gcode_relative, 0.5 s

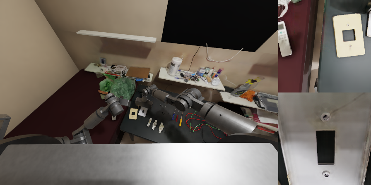R 543 -50 23, 0 0 -100, -33 -94 0, 96. L 487 141 233, 40 -9 -91, -22 -98 0, 96. Base. Camera 62 1 938, 62 0 -79, -1 -100 0

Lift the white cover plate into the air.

T1 G91 G1 X0.3 Y0.3 Z-8.9 A0.0 B0.0 C0.3 S78.6
T2 G91 G1 X0.4 Y-1.0 Z-2.1 A-0.2 B-0.2 C-0.1 S96.0
